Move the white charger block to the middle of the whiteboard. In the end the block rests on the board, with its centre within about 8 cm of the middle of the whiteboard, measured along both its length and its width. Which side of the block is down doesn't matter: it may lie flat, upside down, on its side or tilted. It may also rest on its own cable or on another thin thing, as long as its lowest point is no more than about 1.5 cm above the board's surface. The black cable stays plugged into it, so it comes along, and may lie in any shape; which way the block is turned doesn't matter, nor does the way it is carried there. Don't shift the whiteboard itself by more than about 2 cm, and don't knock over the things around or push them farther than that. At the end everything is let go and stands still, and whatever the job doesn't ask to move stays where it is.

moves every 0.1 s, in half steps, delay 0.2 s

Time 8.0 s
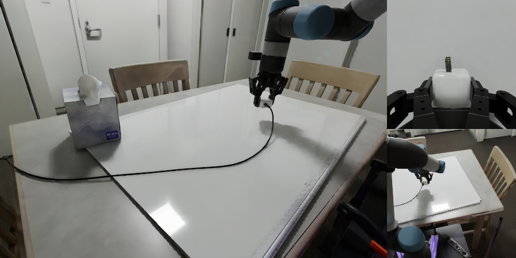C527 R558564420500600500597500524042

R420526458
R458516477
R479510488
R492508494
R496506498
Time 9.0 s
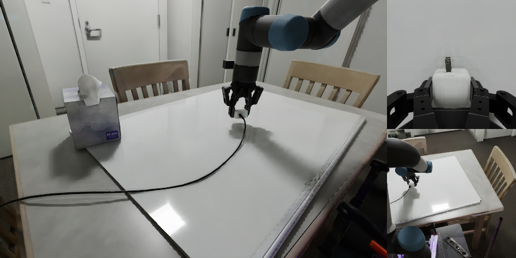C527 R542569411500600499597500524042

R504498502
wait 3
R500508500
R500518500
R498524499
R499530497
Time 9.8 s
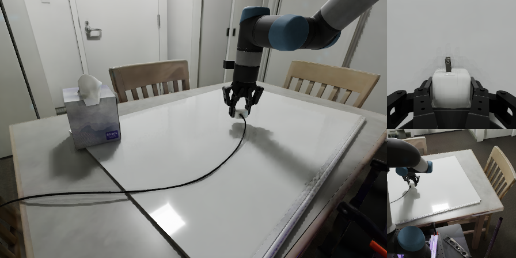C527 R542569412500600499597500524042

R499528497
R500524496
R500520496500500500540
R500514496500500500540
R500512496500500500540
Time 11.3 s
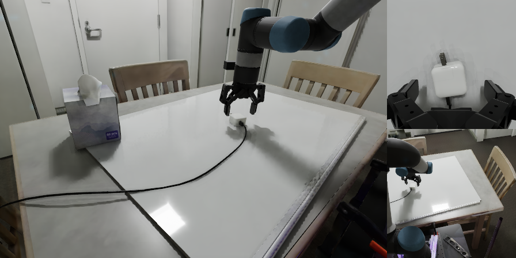C527 R542566411500600500597500524085

R499378502
R499408502
R498434504
R498456504
R496472503
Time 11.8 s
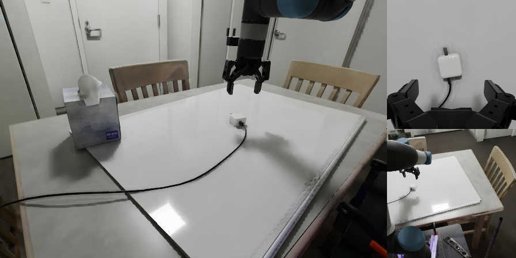C527 R543549411500600500597500524085

R496480503
R498484504
R498486504
R499490502
R499496502
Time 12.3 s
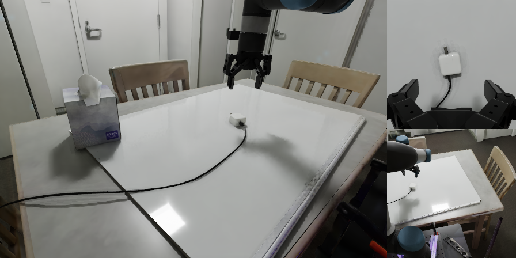C527 R542546411500600500597500524085

hold
hold
hold
hold
hold
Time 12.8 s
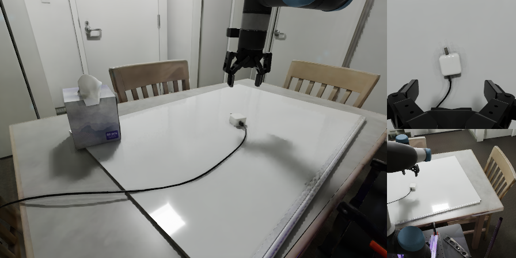C527 R542545412500600500597500524085

hold
hold
hold
hold
hold
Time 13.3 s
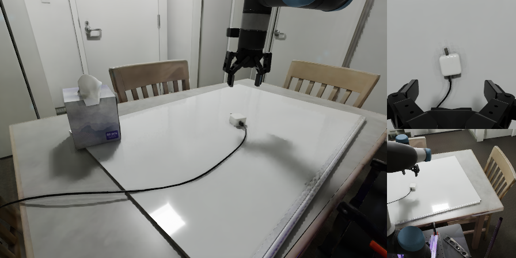C527 R542545412500600501597500524085

hold
hold
hold
hold
hold
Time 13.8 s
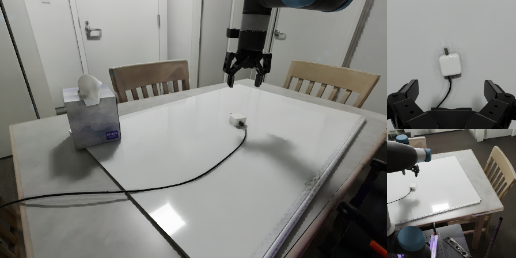C527 R542546412500600500597500524085

done
